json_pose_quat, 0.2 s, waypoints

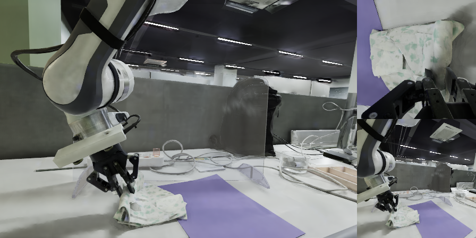R 494 259 46, -11 -42 -90, 23 87 -44, 24. Camera 55 324 291, 91 -40 -10, -40 -91 6
{"arm": {"position": [0.494, 0.259, 0.046], "rotation": [0.029, -0.124, -0.966, 0.223], "gripper": 0.024}}

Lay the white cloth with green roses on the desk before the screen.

{"arm": {"position": [0.494, 0.258, 0.046], "rotation": [0.028, -0.124, -0.966, 0.225], "gripper": 0.000}}
